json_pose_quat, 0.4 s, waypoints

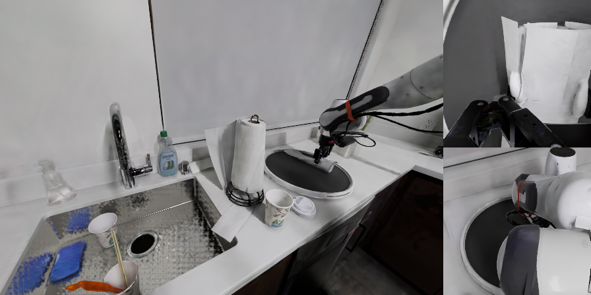R 647 -269 45, 0 1 -100, -18 98 1, 65. Camera 143 555 473, 83 -36 -42, -38 -92 5
{"arm": {"position": [0.647, -0.269, 0.045], "rotation": [0.002, -0.091, 0.996, 0.007], "gripper": 0.065}}

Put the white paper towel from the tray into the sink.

{"arm": {"position": [0.656, -0.272, 0.037], "rotation": [0.001, -0.086, 0.996, 0.000], "gripper": 0.008}}
